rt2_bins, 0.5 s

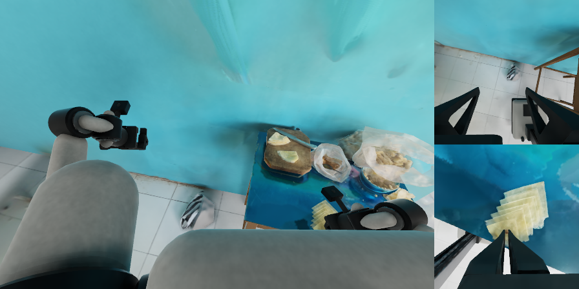R 272 -301 22, 24 5 -97, 22 -98 0, 6. L 481 345 197, 58 1 -81, 1 -100 0, 89. Base. Camera 63 61 619, 70 0 -72, 1 -100 0

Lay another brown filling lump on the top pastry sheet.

0 129 127 129 128 128 128 197 128 128 128 128 128 128 2 128 128 128
